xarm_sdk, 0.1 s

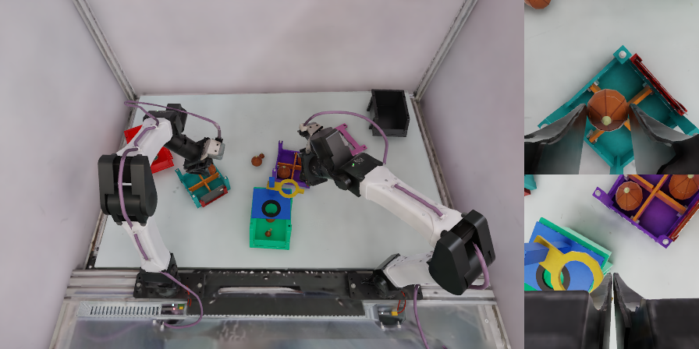R 280 -79 173, 54 42 -73, 42 -88 -19, 1. L 347 208 106, -4 -63 -77, -99 14 -6, 38. Camera -174 13 968, 50 3 -87, 1 -100 -3
right.set_servo_cartesian([279.7, -78.8, 173.0, -165.2, -40.9, 15.8])
right.set_gripper_position(11)
left.set_servo_cartesian([346.8, 208.4, 106.4, -175.2, -39.2, -100.9])
left.set_gripper_position(390)

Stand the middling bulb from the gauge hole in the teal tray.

right.set_gripper_position(19)
left.set_servo_cartesian([335.8, 196.5, 73.2, -179.2, -42.5, -102.4])
left.set_gripper_position(0)
